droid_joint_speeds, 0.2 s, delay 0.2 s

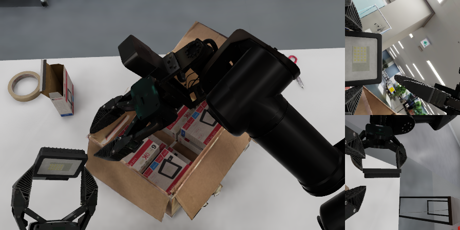R joints -50 -22 40 -103 -18 55 72, 423 94 273, -20 83 -53, 98 14 -14, 50. L joints -18 63 -74 -123 1 1 70, 417 170 238, 95 -14 27, 3 -84 -54, 90. Camera 156 -13 838, 48 -7 -88, -14 -99 0

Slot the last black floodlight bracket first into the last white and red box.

[0.02, 0.06, 0.04, 0.04, 0.03, -0.02, -0.05, 0.47, 0.00, 0.01, 0.01, 0.00, 0.02, -0.01, -0.01, 0.23]
